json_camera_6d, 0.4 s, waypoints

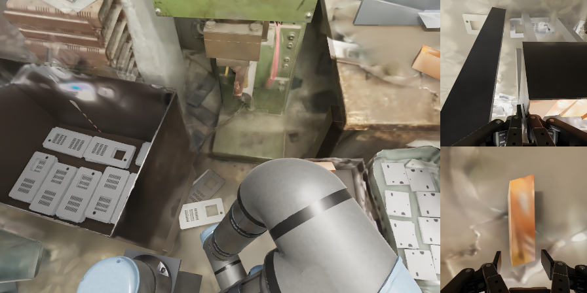R 812 -294 872, 0 41 91, 65 -69 31, 62. L 306 400 740, 70 34 63, 1 -88 47, 6. Camera 762, -7 -46 -88
{"right": {"position": [0.812, -0.294, 0.872], "rotation": [-0.759, -0.592, 0.270, 0.651, -0.691, 0.313], "gripper": 0.062}, "left": {"position": [0.306, 0.400, 0.740], "rotation": [-0.719, 0.316, 0.619, 0.012, -0.885, 0.466], "gripper": 0.006}}

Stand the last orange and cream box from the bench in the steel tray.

{"right": {"position": [0.812, -0.281, 0.899], "rotation": [-0.755, -0.597, 0.272, 0.656, -0.688, 0.311], "gripper": 0.021}, "left": {"position": [0.306, 0.401, 0.740], "rotation": [-0.719, 0.316, 0.619, 0.012, -0.884, 0.466], "gripper": 0.000}}
